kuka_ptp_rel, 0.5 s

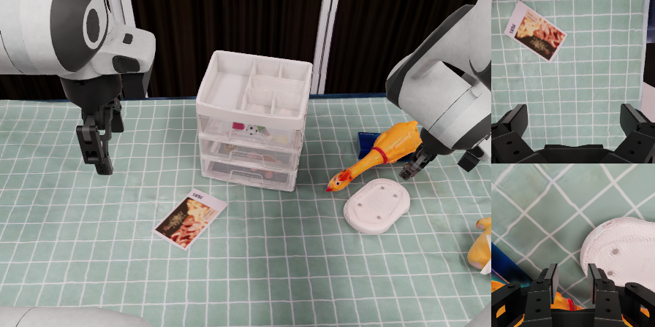R joints 7 19 -13 -133 43 156 39, 543 -299 64, 19 19 -96, -79 61 -4, 29. L joints 1 -40 0 -153 0 112 44, 333 256 302, -1 -1 -100, -100 -5 1, 85. Camera -159 37 795, 69 2 -72, 4 -100 1

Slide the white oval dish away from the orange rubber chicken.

R: PTP_REL {A1 -3.17, A2 5.15, A3 3.36, A4 3.49, A5 6.24, A6 1.57, A7 -5.96}
R: GRIP(3.9)
L: PTP_REL {A1 -2.97, A2 0.30, A3 -0.40, A4 -4.02, A5 -5.24, A6 4.67, A7 -1.24}
L: GRIP(66.0)
